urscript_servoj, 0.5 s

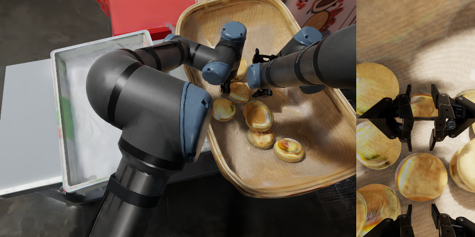R joints -87 -136 -102 -30 106 -82, 621 -325 38, 1 27 -96, 100 -8 -1, 38. L joints -118 -151 -65 -53 87 -113, 632 -200 34, -1 -5 -100, 100 -8 -1, 39. Camera 72 -11 894, 45 0 -89, -2 -100 -1
servoj([-1.5146, -2.3690, -1.7877, -0.5290, 1.8455, -1.4316]) # right
rq_move(146) # right
servoj([-2.0533, -2.6423, -1.1376, -0.9247, 1.5164, -1.9783]) # left
rq_move(142) # left

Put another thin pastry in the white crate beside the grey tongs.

servoj([-1.5137, -2.3869, -1.7839, -0.5158, 1.8452, -1.4305]) # right
rq_move(144) # right
servoj([-2.0537, -2.6549, -1.1346, -0.9143, 1.5157, -1.9782]) # left
rq_move(143) # left
